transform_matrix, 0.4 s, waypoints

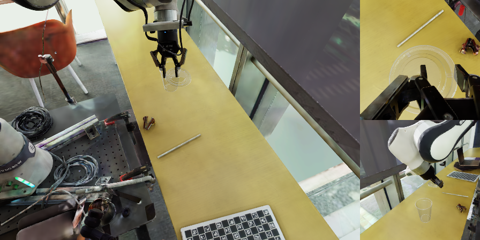R 547 147 190, -16 -64 -76, -89 43 -18, 44. Camera 356 -457 756, 21 56 -80, 94 -35 0
matrix: -0.436 -0.886 -0.157 0.547 -0.642 0.429 -0.635 0.147 0.630 -0.176 -0.756 0.190; gripper: 0.044

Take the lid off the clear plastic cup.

matrix: -0.705 -0.522 -0.480 0.535 -0.305 0.834 -0.460 0.101 0.640 -0.178 -0.747 0.099; gripper: 0.004
